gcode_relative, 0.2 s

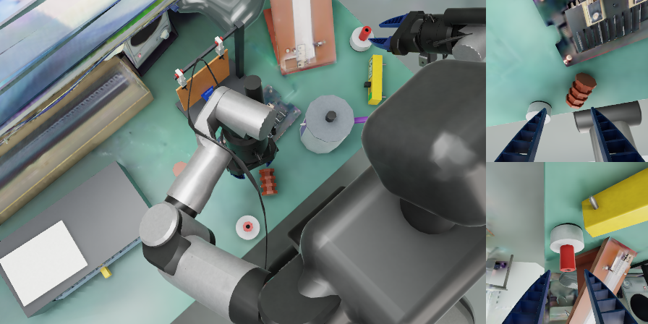R 307 -428 93, 64 13 -76, -19 98 0, 46. L 248 59 101, -26 5 -96, -24 -97 1, 60. Camera 124 212 1202, 14 -13 -98, -67 -74 0

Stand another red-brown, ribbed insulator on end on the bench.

T1 G91 G1 X0.0 Y0.0 Z0.0 A0.0 B0.0 C0.0 S46.1
T2 G91 G1 X-14.4 Y-11.3 Z-14.9 A0.3 B-0.2 C-11.3 S59.7
